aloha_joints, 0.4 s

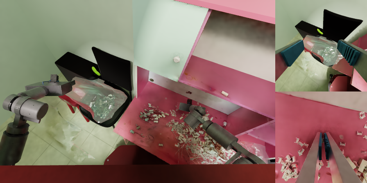R joints 119 -92 51 40 -9 -46 -122, 456 -337 18, 48 -12 -87, -24 -97 0, 6. L joints -87 -86 111 -127 14 77 -20, 468 373 291, 74 0 -67, 1 -100 1, 74. Torso joints 193. Base. Camera 60 -1 846, 54 -1 -84, -1 -100 0
[-1.511, -1.493, 1.932, -2.215, 0.240, 1.345, -0.358, 1.00, 2.076, -1.600, 0.887, 0.698, -0.165, -0.798, -2.125, 0.08, 0.193, 0.000, 0.000, 0.000]

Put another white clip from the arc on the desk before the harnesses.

[-1.511, -1.493, 1.932, -2.215, 0.240, 1.345, -0.358, 1.00, 2.036, -1.588, 0.902, 0.900, -0.168, -0.964, -2.153, 0.01, 0.193, 0.000, 0.000, 0.000]
